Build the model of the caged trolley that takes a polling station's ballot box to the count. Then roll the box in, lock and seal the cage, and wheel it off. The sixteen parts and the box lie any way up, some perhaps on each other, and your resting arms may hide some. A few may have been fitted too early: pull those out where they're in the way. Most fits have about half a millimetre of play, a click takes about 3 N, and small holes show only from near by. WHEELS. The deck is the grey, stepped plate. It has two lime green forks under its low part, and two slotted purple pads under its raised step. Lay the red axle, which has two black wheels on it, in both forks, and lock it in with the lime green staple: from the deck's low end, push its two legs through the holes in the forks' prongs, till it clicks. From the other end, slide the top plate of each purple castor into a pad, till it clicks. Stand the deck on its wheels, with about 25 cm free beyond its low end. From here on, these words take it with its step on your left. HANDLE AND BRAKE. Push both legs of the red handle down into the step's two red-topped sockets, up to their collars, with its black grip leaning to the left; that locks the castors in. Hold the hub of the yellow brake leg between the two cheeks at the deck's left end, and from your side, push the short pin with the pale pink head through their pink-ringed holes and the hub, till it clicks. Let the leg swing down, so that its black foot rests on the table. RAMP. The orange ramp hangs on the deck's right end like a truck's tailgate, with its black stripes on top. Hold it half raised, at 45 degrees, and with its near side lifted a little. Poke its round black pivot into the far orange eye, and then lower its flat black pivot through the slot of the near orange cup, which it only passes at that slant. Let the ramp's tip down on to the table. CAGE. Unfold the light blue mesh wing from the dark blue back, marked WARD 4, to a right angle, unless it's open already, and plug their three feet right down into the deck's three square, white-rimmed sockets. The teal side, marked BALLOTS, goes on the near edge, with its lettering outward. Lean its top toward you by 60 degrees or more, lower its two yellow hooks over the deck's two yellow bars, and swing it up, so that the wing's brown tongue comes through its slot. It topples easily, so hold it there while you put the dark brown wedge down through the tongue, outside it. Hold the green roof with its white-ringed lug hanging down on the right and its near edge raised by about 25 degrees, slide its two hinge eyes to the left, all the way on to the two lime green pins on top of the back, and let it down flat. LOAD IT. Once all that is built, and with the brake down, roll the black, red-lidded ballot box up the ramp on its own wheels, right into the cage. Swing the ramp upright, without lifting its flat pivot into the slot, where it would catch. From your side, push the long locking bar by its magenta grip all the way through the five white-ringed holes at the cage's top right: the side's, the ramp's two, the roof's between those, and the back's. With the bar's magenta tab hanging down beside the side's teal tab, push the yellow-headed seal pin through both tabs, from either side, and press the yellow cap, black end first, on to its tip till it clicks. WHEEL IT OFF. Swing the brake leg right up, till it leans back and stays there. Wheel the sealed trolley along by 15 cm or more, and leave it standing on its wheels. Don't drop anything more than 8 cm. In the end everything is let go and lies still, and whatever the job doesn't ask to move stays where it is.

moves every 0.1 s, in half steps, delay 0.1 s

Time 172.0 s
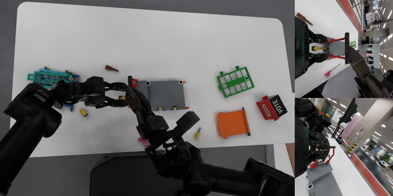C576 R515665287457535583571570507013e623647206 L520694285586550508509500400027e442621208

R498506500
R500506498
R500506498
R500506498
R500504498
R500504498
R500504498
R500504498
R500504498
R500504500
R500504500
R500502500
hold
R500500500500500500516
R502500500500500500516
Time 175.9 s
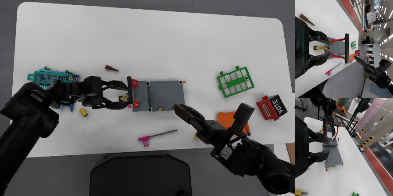C576 R558675276450563560580559504027e668619202 L518693284586550507509499400041e440620207

R571514504490490492500 L469482499
R575516504490492492500 L475486501
R579518505490492490500 L484490500
R576516507490492490500 L486492499
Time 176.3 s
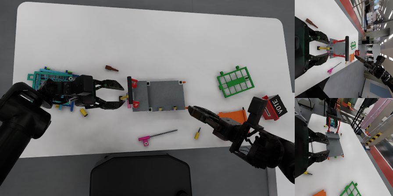C576 R572679275450570550583555505027e675607200 L513690284586550507509499400041e438618206

R578518509490492490500 L492494500
R576516507488490489500 L496496501
R576516507488492489500 L500498500
R575514511490492490500
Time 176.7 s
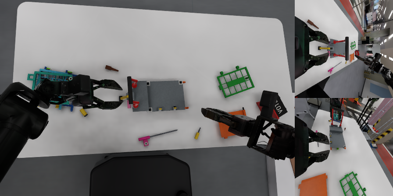C576 R588683274452579539587550507027e679597199 L511689284586550507509499400041e437617205

R576518507490492492500
R576516509490492492500
R576518507488492489500
R576516507490492490500
